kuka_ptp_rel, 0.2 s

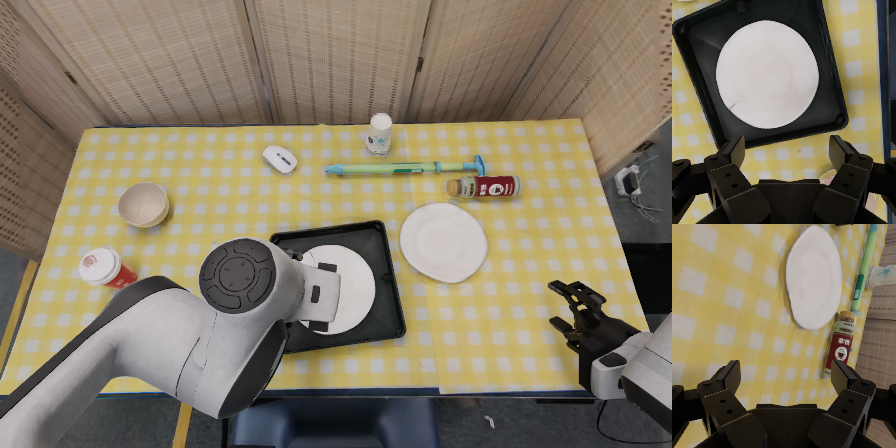R joints -22 -3 -15 -156 90 143 85, 397 -441 126, 66 27 -70, 65 26 72, 80. L joints -10 -21 -18 -155 -5 144 29, 383 63 211, 17 -2 -99, -98 13 -17, 74. Camera 234 -24 857, 41 2 -91, 2 -100 -1

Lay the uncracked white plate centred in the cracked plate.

R: PTP_REL {A1 0.11, A2 -0.02, A3 0.17, A4 -0.03, A5 0.56, A6 0.24, A7 -0.26}
R: GRIP(85.0)
L: PTP_REL {A1 0.99, A2 8.06, A3 -5.20, A4 3.03, A5 5.53, A6 7.32, A7 -7.13}
L: GRIP(69.5)
